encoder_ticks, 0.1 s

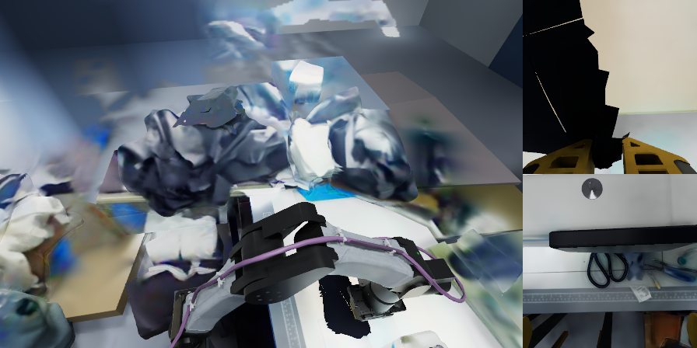R joints -13 77 98 -84 -7 -10, 272 -201 321, 47 1 -88, -1 -100 -2, 93. L joints -3 124 92 -59 0 -91, 403 141 34, -1 0 -100, 100 -3 -1, 13. Camera 135 -2 701, 11 67 -73, 99 -17 0
1900,2921,3161,1094,1970,1930,93,2017,3455,3093,1378,2046,1010,13

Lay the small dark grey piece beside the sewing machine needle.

1900,2921,3161,1094,1970,1930,93,2017,3457,3098,1374,2046,1010,40
